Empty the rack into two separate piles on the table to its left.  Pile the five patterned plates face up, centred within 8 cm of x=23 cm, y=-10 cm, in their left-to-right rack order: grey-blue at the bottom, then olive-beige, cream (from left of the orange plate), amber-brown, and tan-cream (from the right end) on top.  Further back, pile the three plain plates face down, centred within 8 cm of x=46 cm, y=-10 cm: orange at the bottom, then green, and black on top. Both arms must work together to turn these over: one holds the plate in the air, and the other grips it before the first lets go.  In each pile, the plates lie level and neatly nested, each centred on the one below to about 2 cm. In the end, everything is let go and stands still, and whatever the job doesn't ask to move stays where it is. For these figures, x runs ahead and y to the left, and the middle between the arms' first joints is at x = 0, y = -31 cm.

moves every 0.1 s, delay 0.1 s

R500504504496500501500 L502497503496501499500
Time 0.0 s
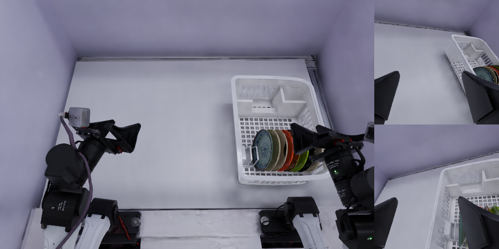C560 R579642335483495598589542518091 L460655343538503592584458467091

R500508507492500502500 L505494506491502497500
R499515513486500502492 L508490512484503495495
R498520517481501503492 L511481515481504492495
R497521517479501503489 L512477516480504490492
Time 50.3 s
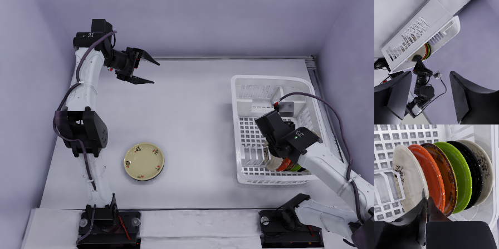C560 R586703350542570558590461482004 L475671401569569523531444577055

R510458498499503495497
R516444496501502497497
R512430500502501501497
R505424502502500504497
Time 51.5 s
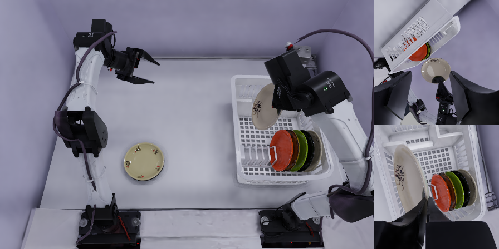C560 R571657364525570567597487477004 L475671401569569523531444577055

R461495497500498517497
R458499496500498518497
R449499498500497520497
R454498500501498518497
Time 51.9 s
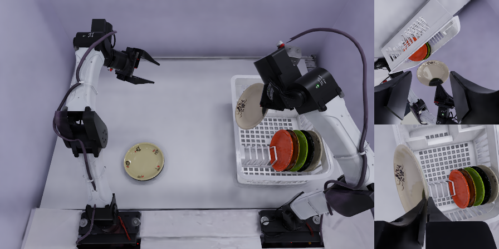C560 R561658364515573567598499479004 L475671401569569523531444577055

R452499501502498519497
R450500500502498520497
R445503499502497521497
R453506498500497518497
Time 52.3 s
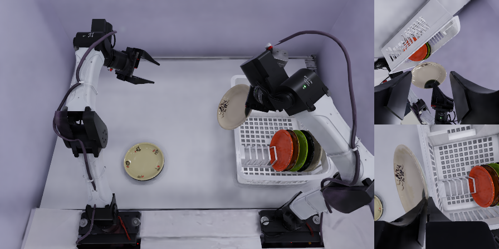C560 R550660364504574567598511481004 L475671401569569523531444577055

R453511497499497517497
R451513497499497517497
R446515495499497518497
R453511495499497516497
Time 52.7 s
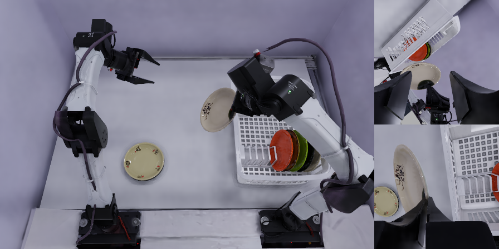C560 R539665363495575566596521483004 L475671401569569523531444577055

R453511495499497517497
R452512495499497517497
R448516492499496518497
R454511493499496516497
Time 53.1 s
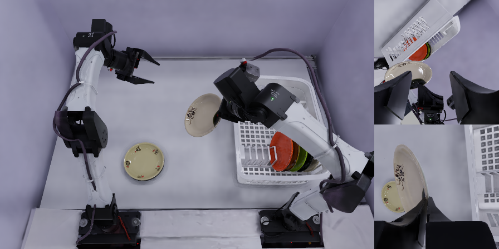C560 R528671362487575565594530484004 L475671401569569523531444577055

R453511493498496516497
R452512493498496517497
R449517490498495517497
R455515490498495515497
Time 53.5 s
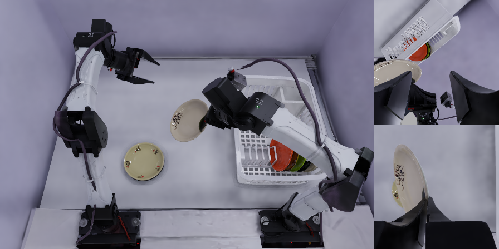C560 R518678360479574564591539486004 L475671401569569523531444577055

R454514490498495515497
R453513490498496516497
R450516488497495517497
R456513489497495515497
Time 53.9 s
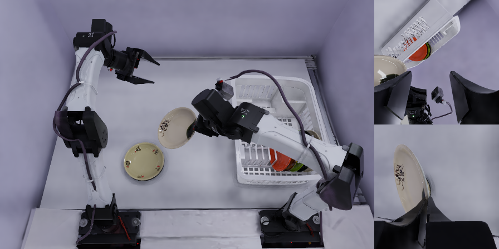C560 R508686358471574561588545487004 L475671401569569523531444577055

R456514489497495516497
R456514488497495517497
R452518486497495517497
R457513486497495515497
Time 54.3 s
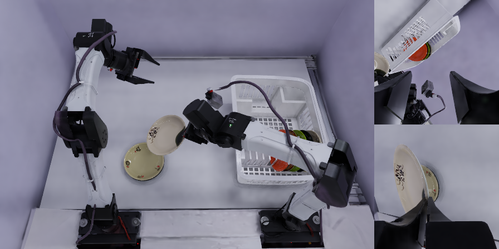C560 R499696355463573558584552488004 L475671401569569523531444577055

R457514487497494516497
R457514487497494517497
R455518486497494518497
R459514486497494516497
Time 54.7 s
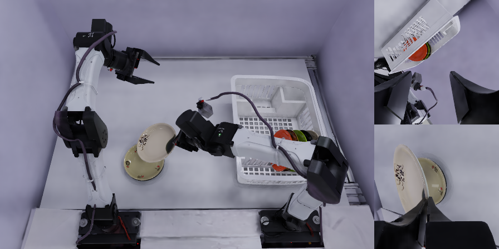C560 R492704353457571555581557489004 L475671401569569523531444577055

R463514487498494516497
R467508489498495517497
R469506490499495517497
R470505490498495516497
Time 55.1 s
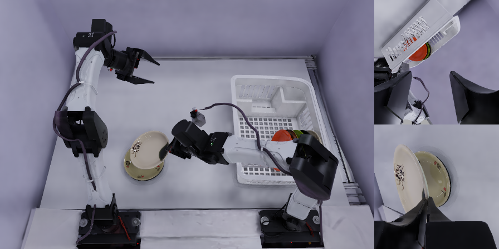C560 R486713350451569553577563489004 L475671401569569523531444577055

R472502490499495515497
R474498490499495514497
R478493491499495512497
R480492492499496510497
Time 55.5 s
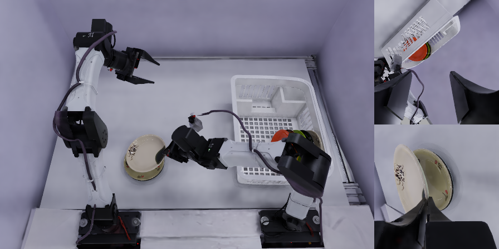C560 R483718350446566552573568490004 L475671401569569523531444577055

R483493492499496509497
R485497492499496508497
R487501491499496506497
R487502491499496506497
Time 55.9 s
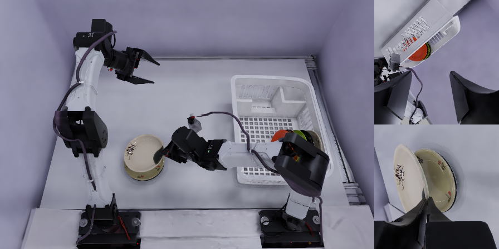C560 R481719350444564552571570490004 L475671401569569523531444577055

R486497491499496506497
R486493491499496506497
R486490492499496506497
R486490492499496506497
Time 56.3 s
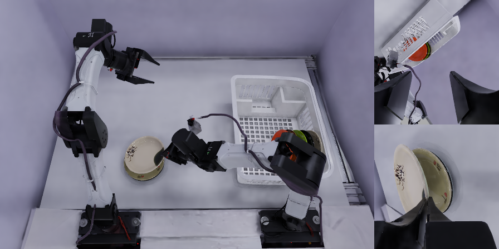C560 R481722350444565552571569490004 L475671401569569523531444577055

R487490492499496506497
R487490492499496506497
R488490493499497506497
R491492495499498505497
R494494498499499503497
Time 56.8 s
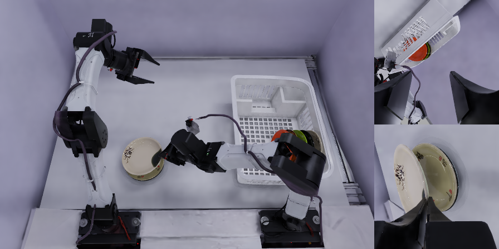C560 R479721348441563550569572491004 L475671401569569523531444577055

R497496501
R499497501
R499498502
R499498502
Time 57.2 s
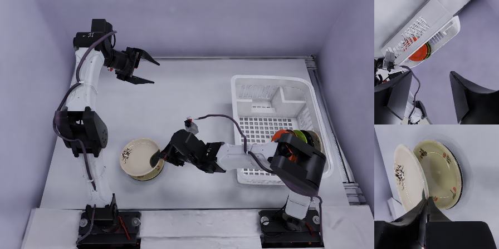C560 R478720347439562549568573491004 L475671401569569523531444577055

R499498502
R500498502
R500498502
R500498502
R500499502
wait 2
R502502501
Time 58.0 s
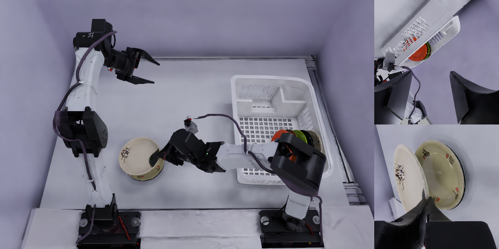C560 R478719347438562549567574491004 L475671401569569523531444577055

R502502501
R501502500
hold
R501502500
R503511501
R504520502
R504527501
R505530500
R506526500
R505520500
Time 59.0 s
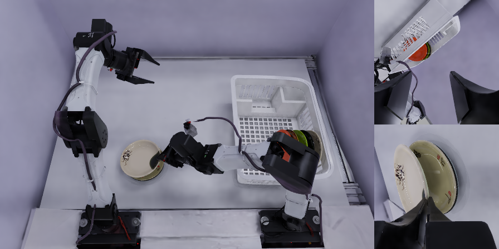C560 R478726347440563548568572491004 L475671401569569523531444577055

R502510501502499502514
R502505500502499502506
R501502499501499501513
R502503499500499500505
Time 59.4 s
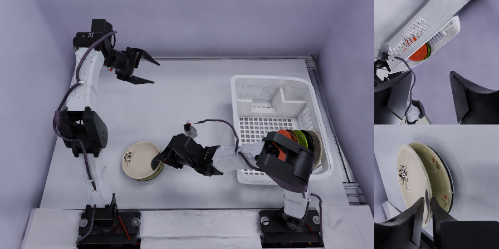C560 R477728348439562549567574491012 L475671401569569523531444577055

R508499498500499499511
R513495497500499499505
R522488496
R531481494
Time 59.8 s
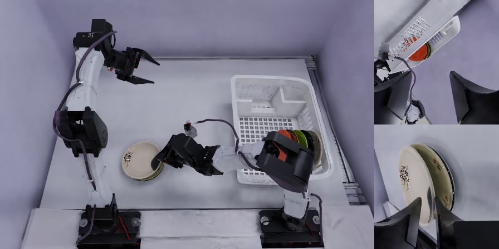C560 R478727348439562549567574491022 L475671401569569523531444577055

R539466492500499493500
R541455491501499487500
R551455490500499479500
R560458491500500473500
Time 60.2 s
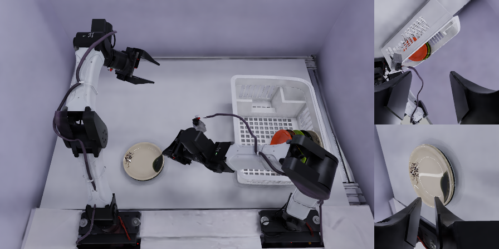C560 R485715348440562551568573491022 L475671401569569523531444577055

R573467492500501468500
R583477491500501464500
R582488490499501465500
R578495490498501467500
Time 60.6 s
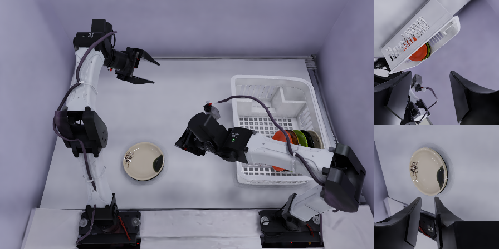C560 R499698348452570553579560491022 L475671401569569523531444577055

R573497490498501470500
R557501491498500476500
R555497492499500478500
R555494493500500479500
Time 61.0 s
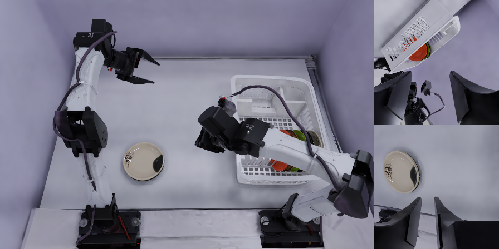C560 R514694347469579553590543489022 L475671401569569523531444577055

R560489494501500478500
R550490495501500482500
R552491494501500481500
R555493494500500480500
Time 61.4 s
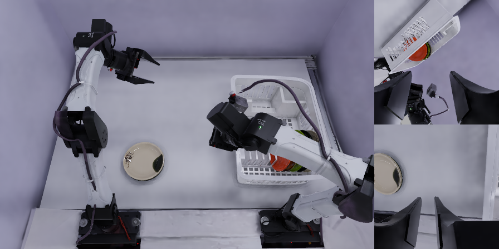C560 R525690347480582554594531489022 L475671401569569523531444577055

R562493494500500478500
R552493494500500481500
R553492493500499481500
R554493493500499480500
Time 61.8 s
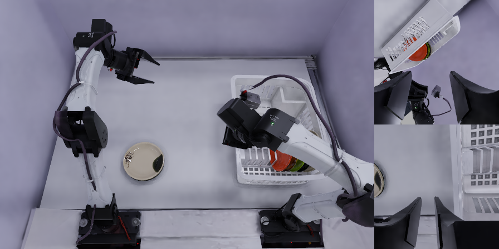C560 R537687347491583555597519487022 L475671401569569523531444577055

R561494494500500478500
R551495494500500481500
R552495493500499481500
R554496494499499480500
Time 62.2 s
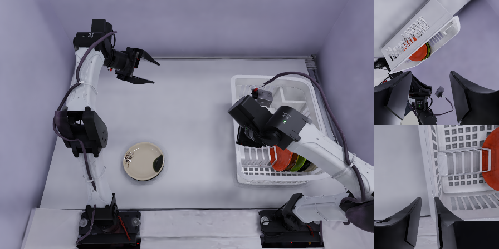C560 R548685347501583556599508486022 L475671401569569523531444577055

R562497494499499478500
R552498493499499481500
R552503492498499480500
R554508491497499479500
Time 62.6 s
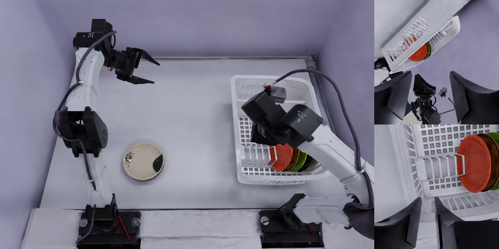C560 R560682347511581558599498485022 L475671401569569523531444577055

R562513492497500476500
R552512491496499479500
R545515492496498481500
R538518495496498482500
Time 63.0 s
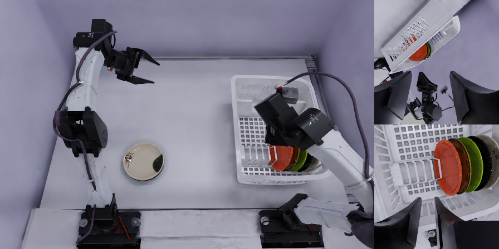C560 R573683347521579558598486483022 L475671401569569523531444577055

R538522496496498483500
R533519497497498485500
R527514498499498487500
R521510498499498489500
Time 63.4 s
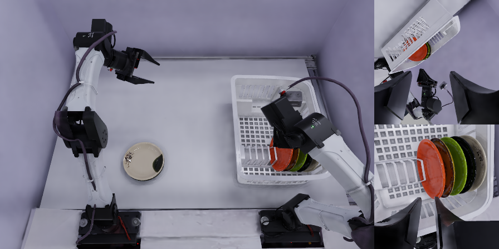C560 R581687347529577556596476484022 L475671401569569523531444577055

R517512498499499490500
R515513498499500491500
R515515498498500492500
R515515498498501493500
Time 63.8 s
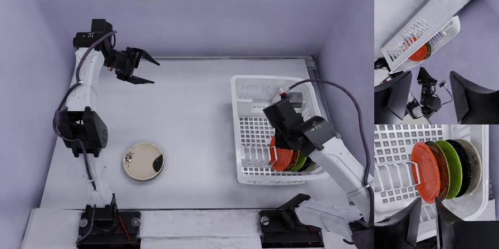C560 R583689348532576557595472484022 L475671401569569523531444577055

R514514498499501493500
R513514497499500493500
R511512496498500493500
R511509495498500494500
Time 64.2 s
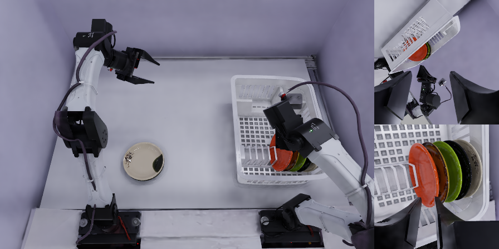C560 R585692349533575557594471483022 L475671401569569523531444577055

R511507495498500494500
R511507495498500494500
R510508494498500494500
R510508493497500494500
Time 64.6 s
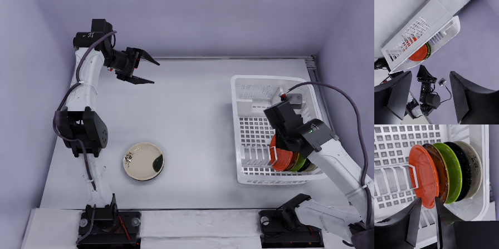C560 R585692349533574558594471483022 L475671401569569523531444577055

R509507494497500495500
R506503496498500496500
R504501497
R503501498
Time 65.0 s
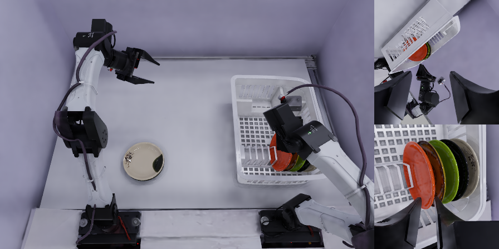C560 R587693348537574557593467484022 L475671401569569523531444577055

R501501498
R501501497
R500501498
R500501498
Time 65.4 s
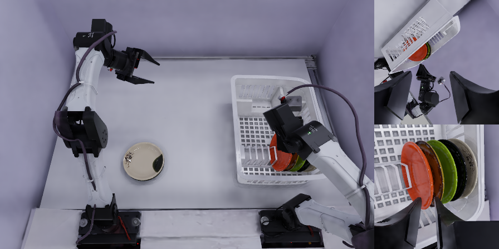C560 R587694348537573557593466484022 L475671401569569523531444577055

hold
hold
hold
hold
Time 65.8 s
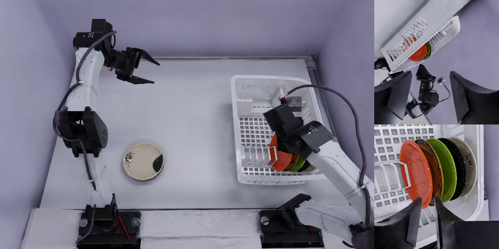C560 R587694347537574556592465484022 L475671401569569523531444577055

R503508501501501500500
R507516502501501499500
R510524505502502497500
R511525511504502497500
R507519515506501497500
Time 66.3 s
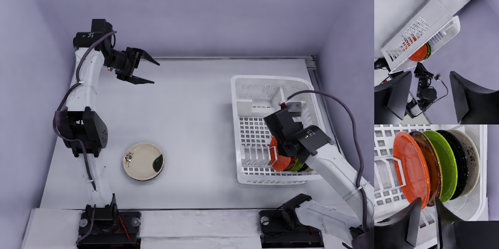C560 R590700346541574553591462484022 L475671401569569523531444577055

R504513516507500498500
R500503516507500500494
R499498514507500501494
R499496511506500501480
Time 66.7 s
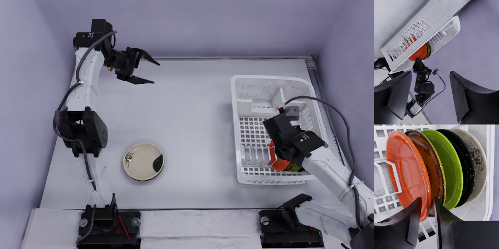C560 R592706347543572554590459483019 L475671401569569523531444577055

R498496509504500501484
R499497507504500501492
R499498505
R499498505
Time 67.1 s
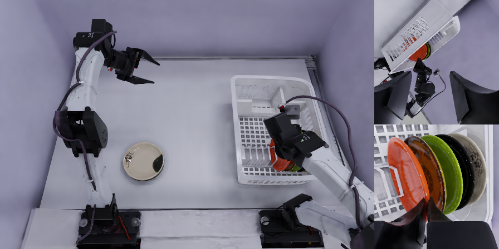C560 R592705348543571556590460481005 L475671401569569523531444577055

R499498505
R499498505
R499498504
R496495504501500497496
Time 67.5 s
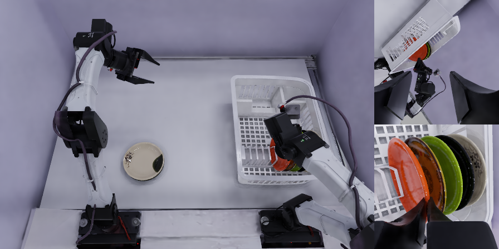C560 R593705349543571556590460481005 L475671401569569523531444577055

R493491503501500494496
R496479503501501492496
R500467501501502493496
R507456499501503496496
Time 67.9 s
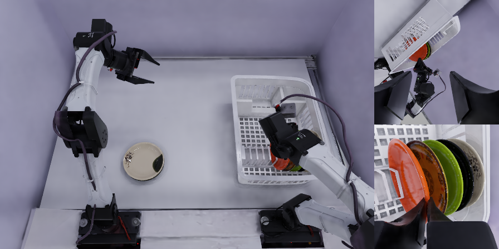C560 R591704350546568557588455484005 L475671401569569523531444577055

R512448496501503498496
R512457494
R504458494501498499497
R496459494503495498496
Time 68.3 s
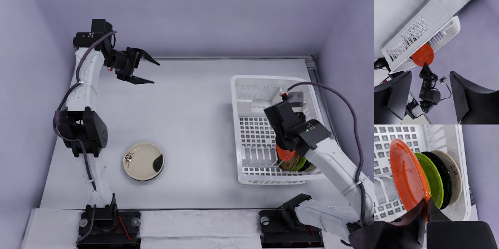C560 R593690352548565559587455479005 L475671401569569523531444577055

R490454495506492497496
R492462495505494497497
R489463497506495497497
R486464499506496497497
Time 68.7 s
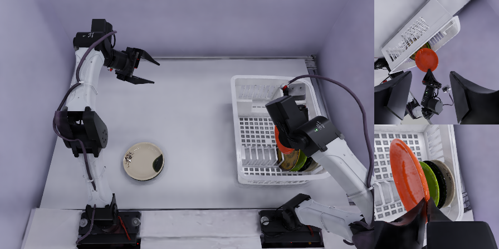C560 R589679353543561567589457482005 L475671401569569523531444577055

R479459502508495498497
R484467502507497499497
R483470503508499499497
R480471504508499499497
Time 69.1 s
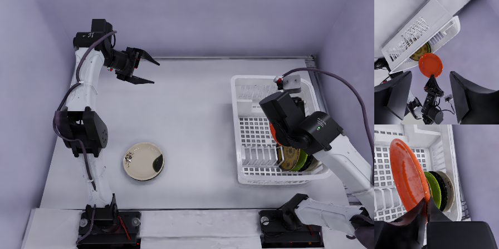C560 R582669355538555575589458486005 L475671401569569523531444577055

R472466507510497499497
R478472506509498500497
R478475506509498500497
R475476508510498500497
